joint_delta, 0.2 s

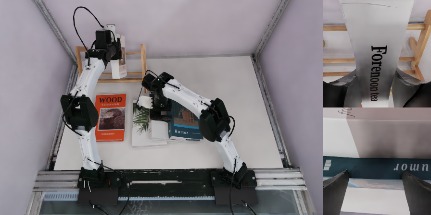R joints 46 126 118 -78 -6 -47, 296 -10 116, -4 11 -99, 100 6 -3, 81. L joints -8 123 120 -32 -6 -3, 587 245 228, 82 -1 -57, -1 -100 0, 34. Camera -139 -19 965, 48 3 -88, 0 -100 -4

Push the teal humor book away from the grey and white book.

R463454339629498464500 L502501446554504501478
